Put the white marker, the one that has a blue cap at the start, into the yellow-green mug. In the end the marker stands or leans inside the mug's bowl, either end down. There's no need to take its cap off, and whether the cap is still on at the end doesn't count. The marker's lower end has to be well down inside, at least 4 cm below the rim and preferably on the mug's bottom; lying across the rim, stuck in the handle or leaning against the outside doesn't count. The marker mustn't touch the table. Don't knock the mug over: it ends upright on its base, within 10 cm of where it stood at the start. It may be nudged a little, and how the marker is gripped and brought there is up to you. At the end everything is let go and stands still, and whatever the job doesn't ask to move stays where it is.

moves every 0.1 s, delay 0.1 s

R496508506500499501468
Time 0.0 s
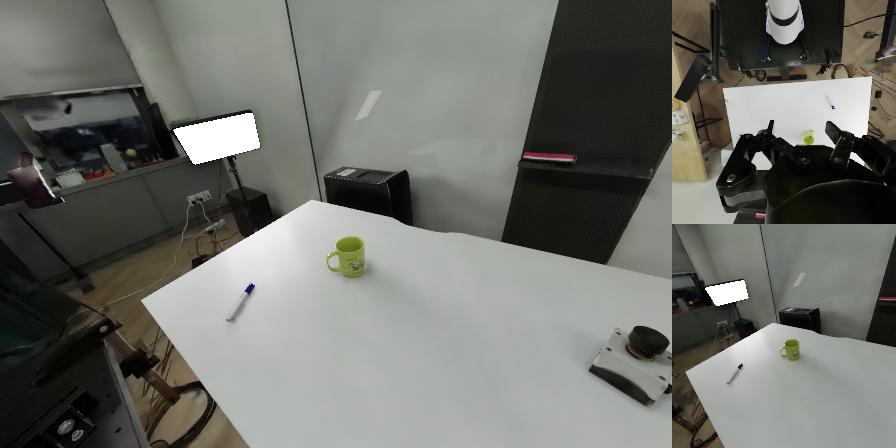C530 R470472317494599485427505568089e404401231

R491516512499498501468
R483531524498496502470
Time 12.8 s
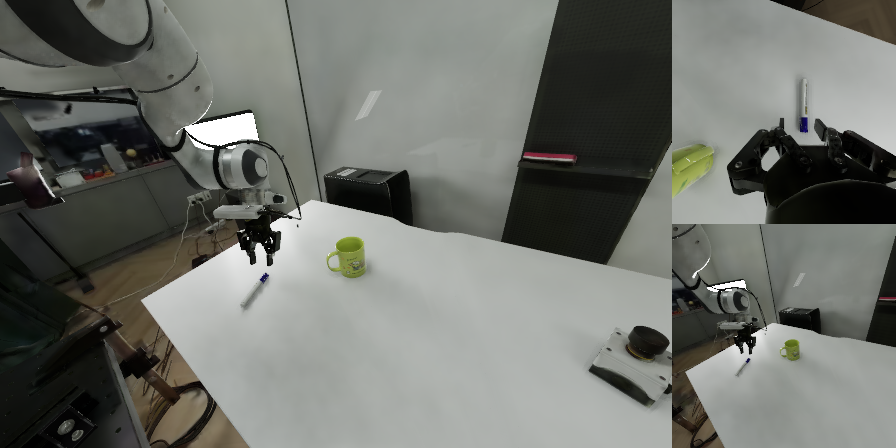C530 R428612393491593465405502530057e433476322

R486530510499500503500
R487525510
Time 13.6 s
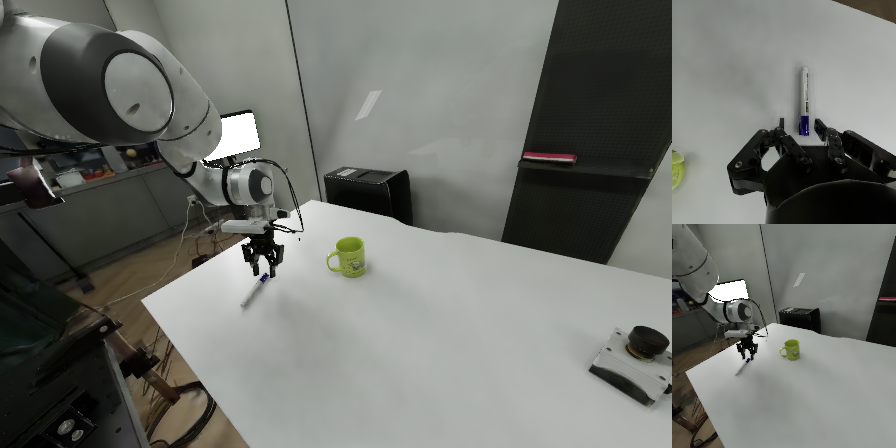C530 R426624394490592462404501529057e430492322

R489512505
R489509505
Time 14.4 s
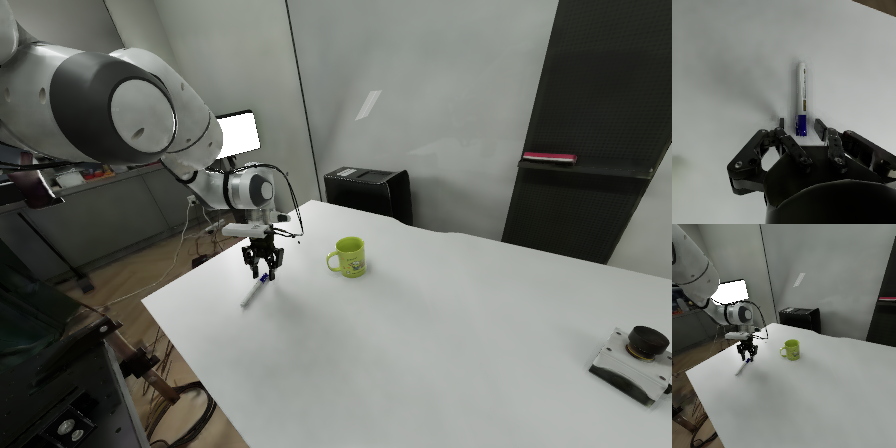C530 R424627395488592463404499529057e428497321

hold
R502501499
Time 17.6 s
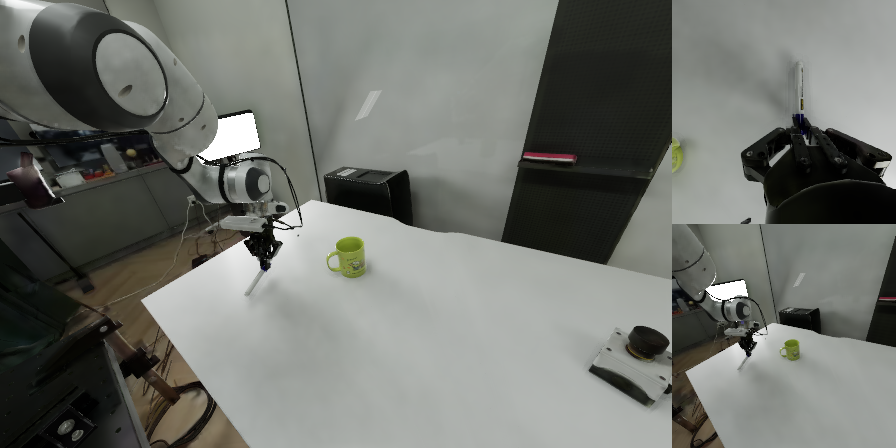C530 R427618406490597479406497534015e430485322

R547415456520519486490
R556427445520521485490
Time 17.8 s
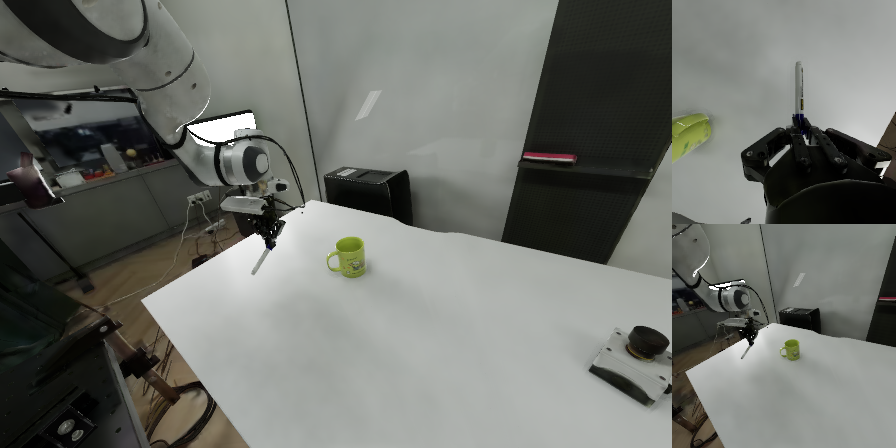C530 R433605414494600494408497540015e432470321

R563435441520521484490
R568445440518520484490
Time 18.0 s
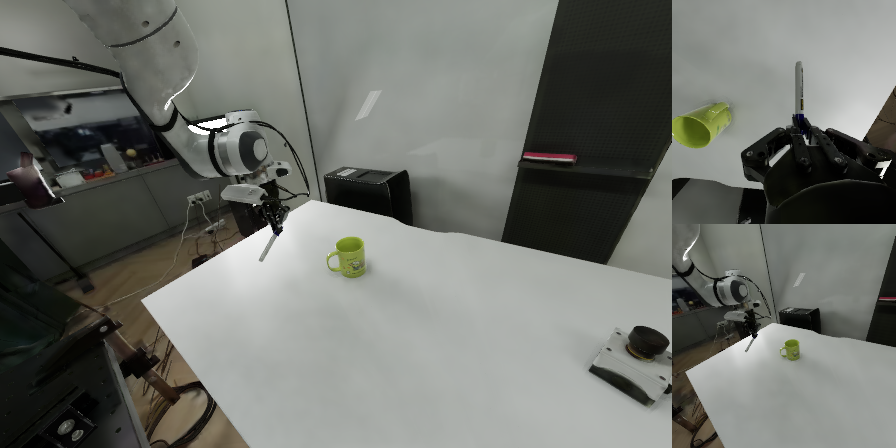C530 R443594414501600508412497548015e432457318

R569449452518519484490
R571452471519518484490
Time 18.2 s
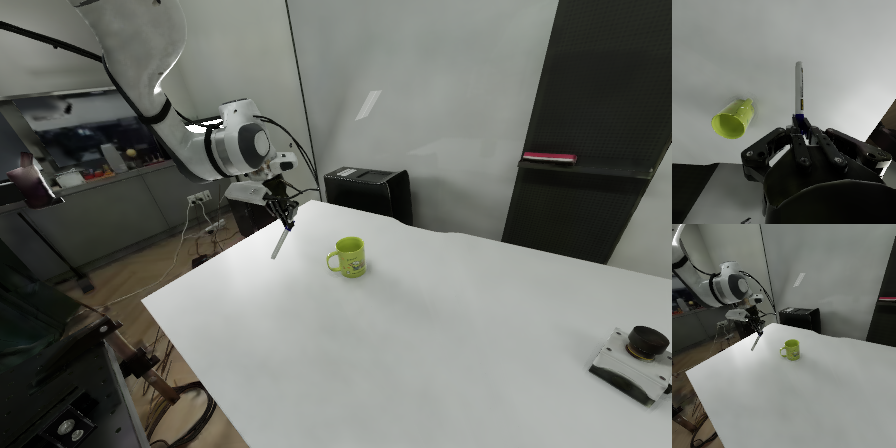C530 R455588408511598516417500556015e431448315

R573455483520517484490
R575464490520517484490
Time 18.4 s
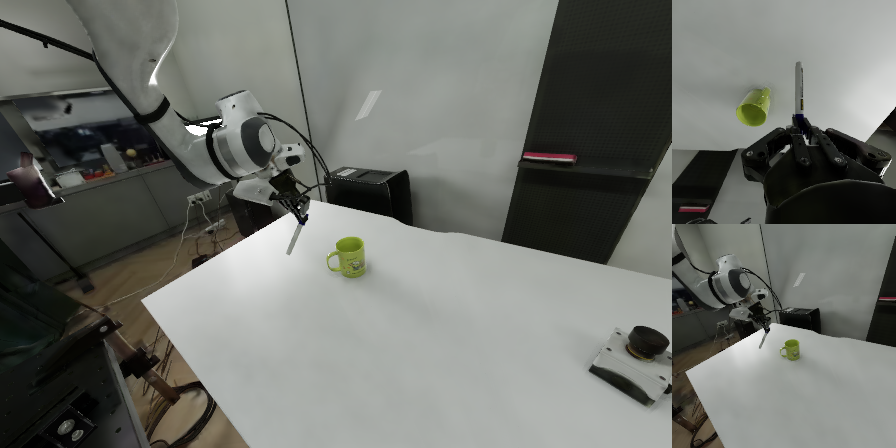C530 R467583406521595524422501563015e429444314

R577473494519516484490
R573484496517514485490
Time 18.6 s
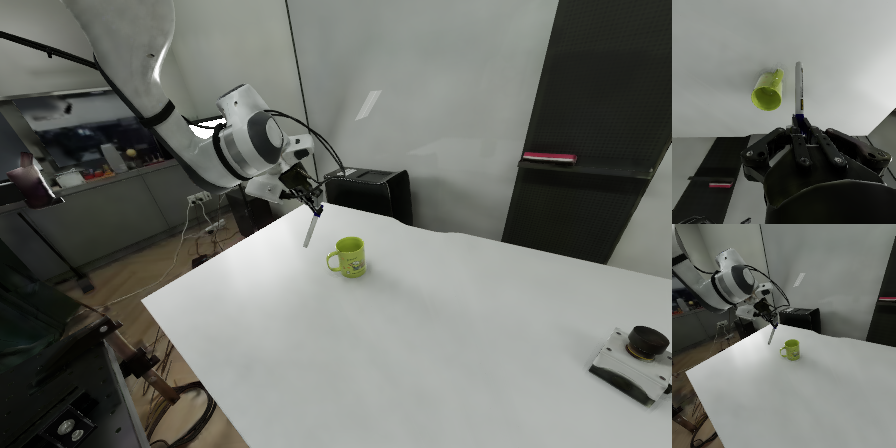C530 R479577406531590531427502568015e425444314

R569494499516513486490
R557500502513510489490
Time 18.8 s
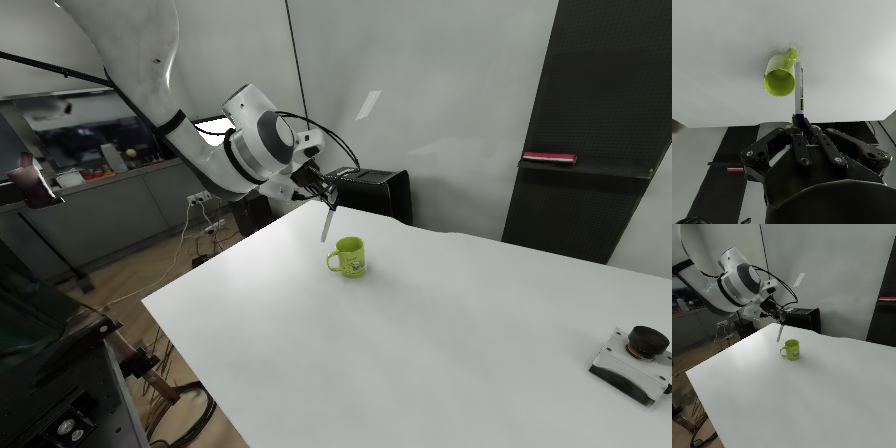C530 R491575406540584535432502573015e422447316

R547502505510508492490
R534501505508505495490
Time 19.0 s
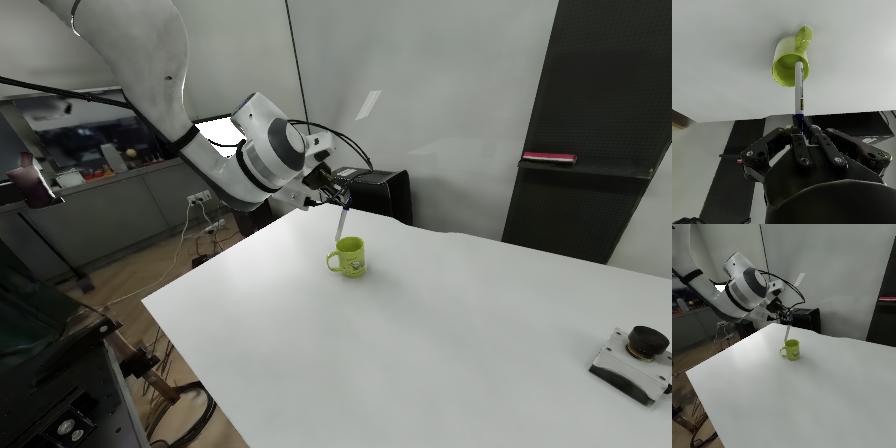C530 R499576406547580537435503576015e421452318

R526498504506504497490
R518495502505503499490
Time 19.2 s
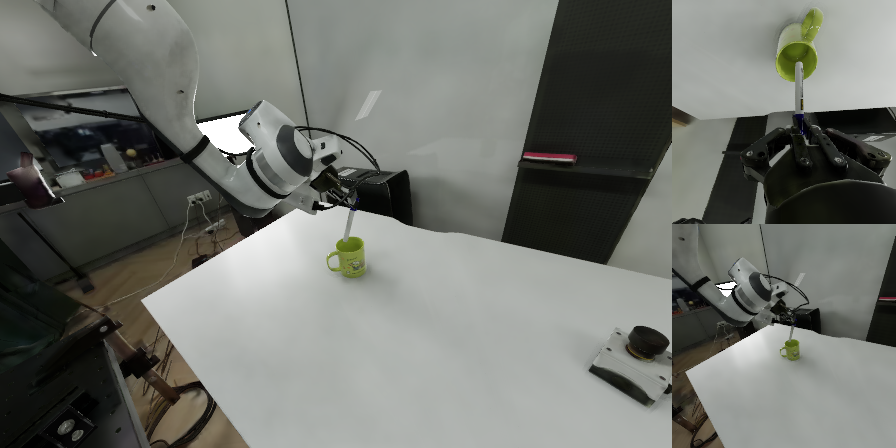C530 R503577407549578538436503577015e421456320

R512494500505503500490
R509493498504503501490
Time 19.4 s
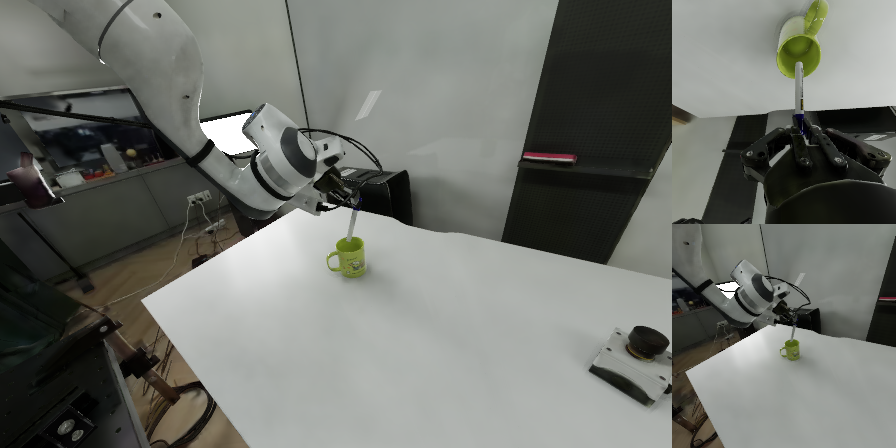C530 R505578408550577539436503577015e421458320

R508493496504504501490
R508493495504504501490
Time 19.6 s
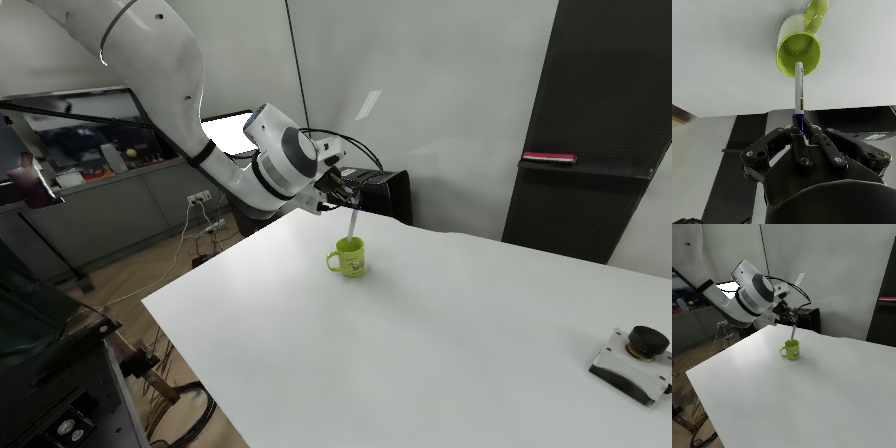C530 R505577408550577539436503577015e421458320

R508494495504504501490
R507495495503503501490
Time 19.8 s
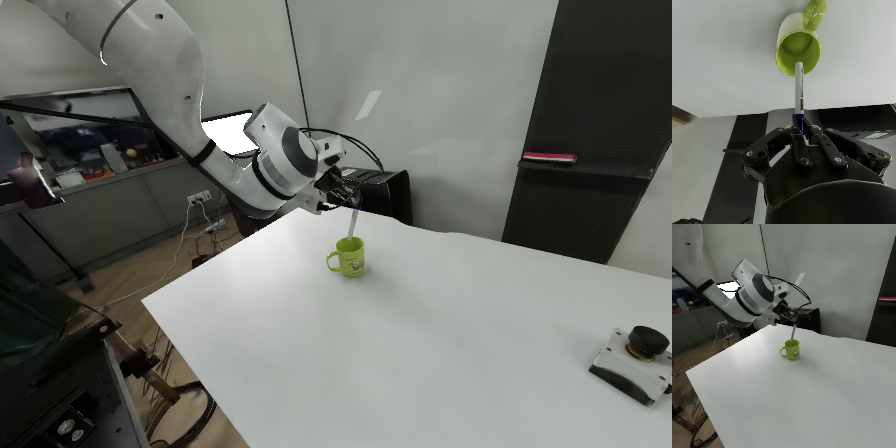C530 R506577408551577539437502577015e421458320

R504497495
R501498495
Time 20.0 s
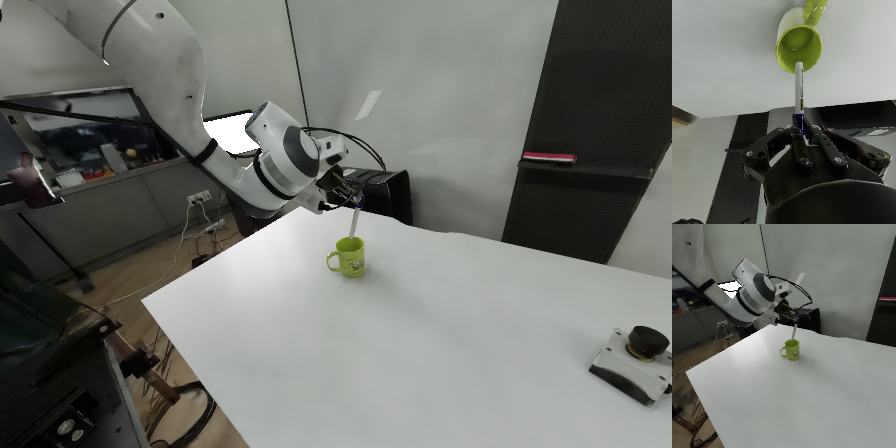C530 R507576408551576540438501578015e422458320

R498499496
R497499497
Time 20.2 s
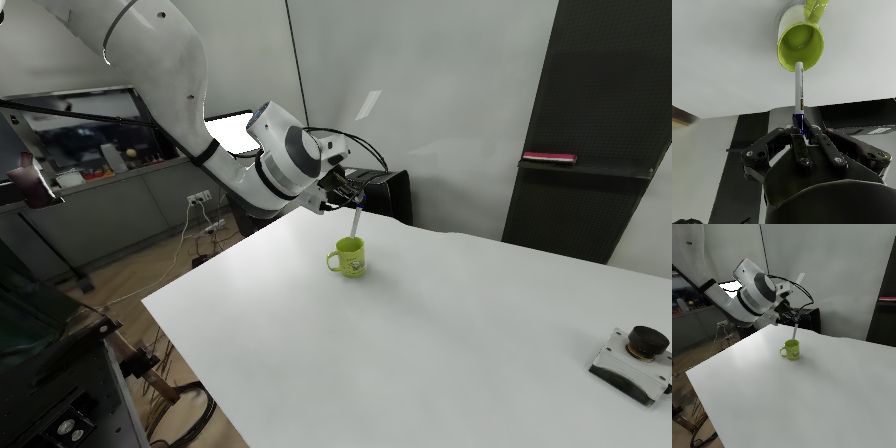C530 R508576408551576540438500579015e422458320

R497499497
R497498498
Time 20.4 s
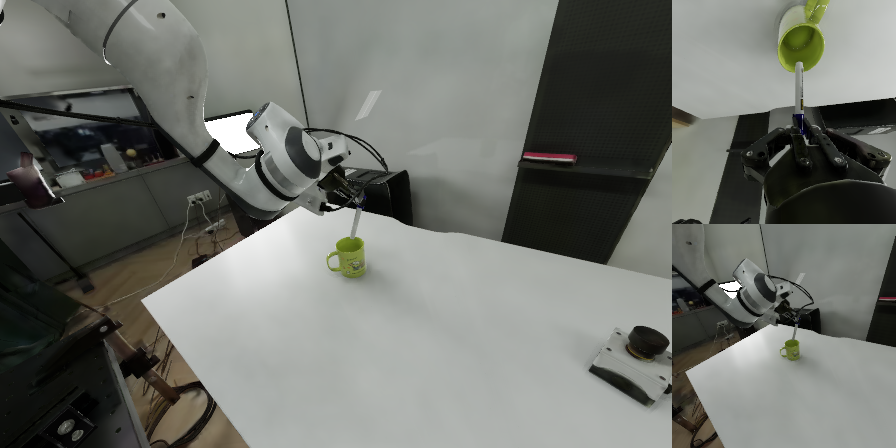C530 R508576407551576540438500579015e422458320

R497498499
R497498499
R497498500
R498498499
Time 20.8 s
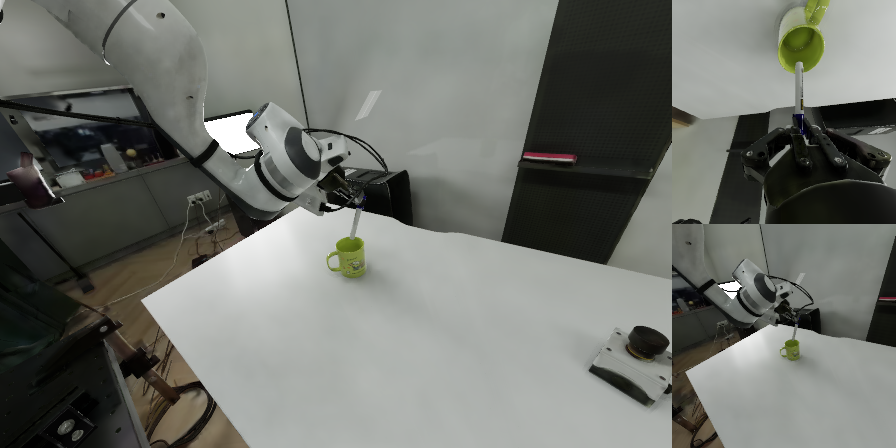C530 R507576407551576540438500579015e422458320

R499499499
hold
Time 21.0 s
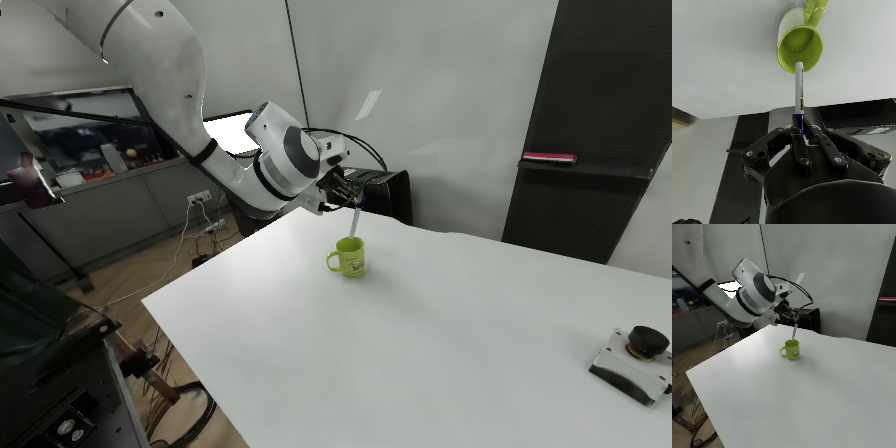C530 R507576407551576540438500579015e422458320

hold
hold
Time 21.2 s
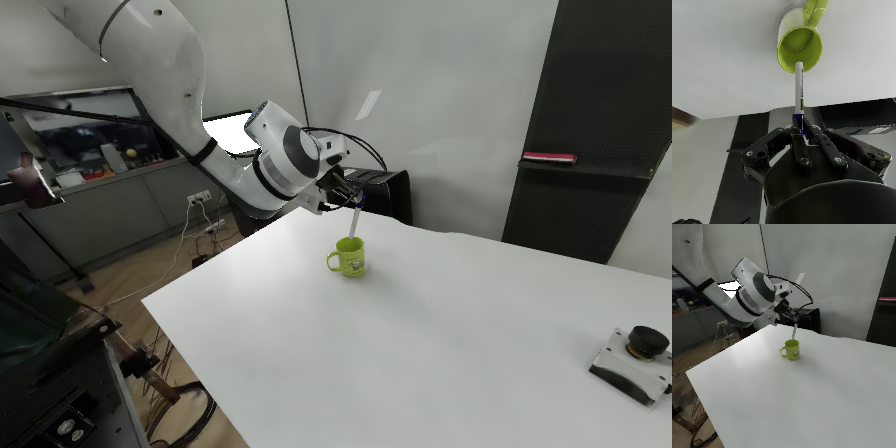C530 R507576407551576540439500579015e422458320

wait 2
R496514498501499498490
R493529495502499496490
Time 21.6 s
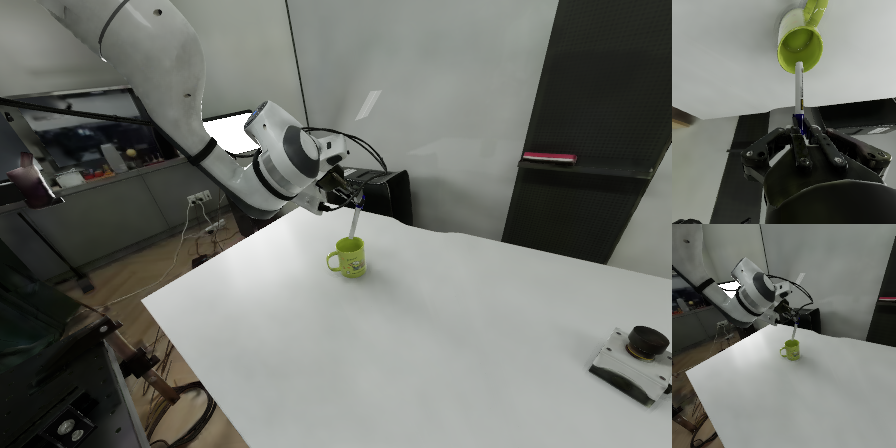C530 R507576407551576540439500579015e421458320

R493528496503499496490
R493536496503499495490
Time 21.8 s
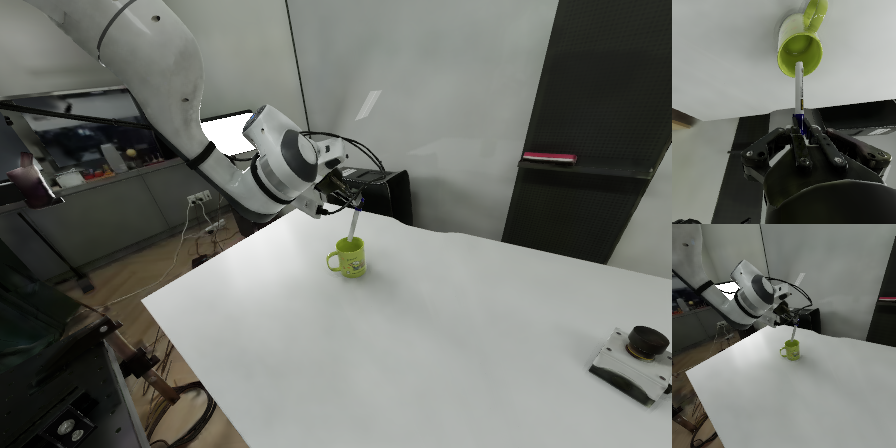C530 R505578406551576540439500579015e420459321

R496537498504499495490
R498536499504499495490
